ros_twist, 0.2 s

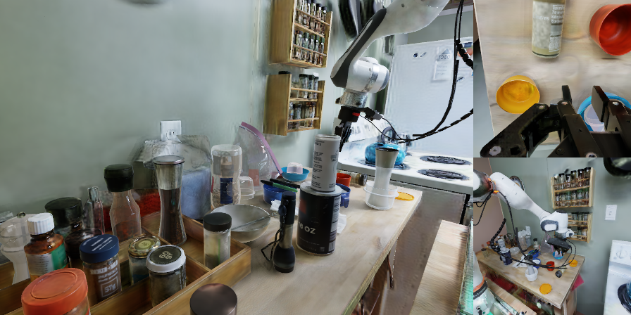R 502 -271 137, 15 14 -98, -7 99 13, 29. Camera 110 721 313, 68 -70 -22, -72 -70 2

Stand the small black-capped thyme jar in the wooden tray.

twist: {linear: {x: -0.008, y: 0.020, z: -0.029}, angular: {x: 0.24, y: -0.43, z: 0.07}}
gripper: {position: 0.029}
